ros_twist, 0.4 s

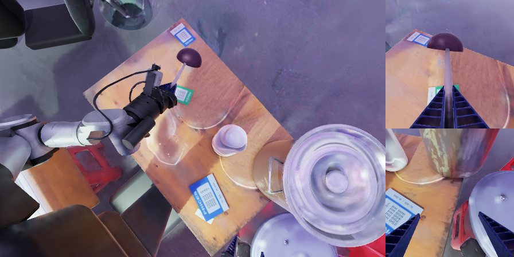R 238 -312 121, 77 23 -60, 29 -96 1, 103. L 417 304 156, 81 26 -52, 38 -91 14, 13. Camera 306 74 761, 9 9 -99, 75 -66 1

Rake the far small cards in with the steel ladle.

right_twist: {linear: {x: 0.000, y: 0.000, z: 0.000}, angular: {x: 0.00, y: 0.00, z: 0.00}}
right_gripper: {position: 0.103}
left_twist: {linear: {x: 0.120, y: -0.075, z: -0.019}, angular: {x: -0.15, y: -0.30, z: -0.29}}
left_gripper: {position: 0.000}
